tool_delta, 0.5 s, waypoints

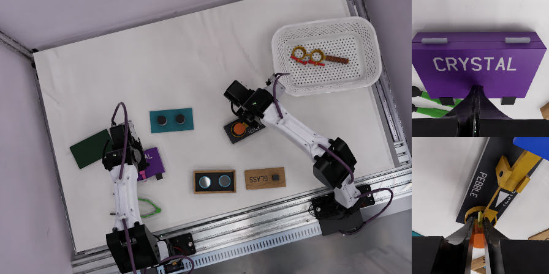R 136 1252 169, 11 99 13, 77 0 -64, 5. L -213 1268 17, -3 100 8, 94 1 33, 0. Camera 1322, 0 100 9, 100 0 0

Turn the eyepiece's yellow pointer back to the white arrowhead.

R498516499493500545496 L500500500
